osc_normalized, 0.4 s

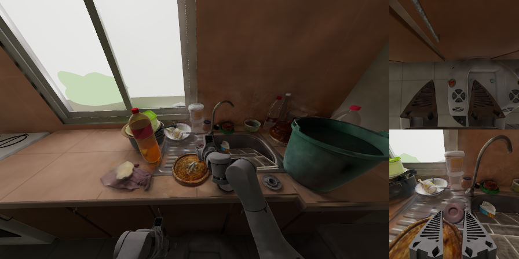R 565 3 83, 84 14 -52, 15 -99 -1, 65. L 198 228 -303, 17 1 -98, 0 -100 0, 119. Base. Camera 50 28 556, 84 4 -55, 2 -100 -3

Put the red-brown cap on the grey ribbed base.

[-0.445, -0.538, 0.028, 0.011, -0.085, 0.250, -0.04, 0.000, 0.000, 0.000, 0.000, 0.000, 0.000, -0.98, 0.000, 0.000, 0.000]
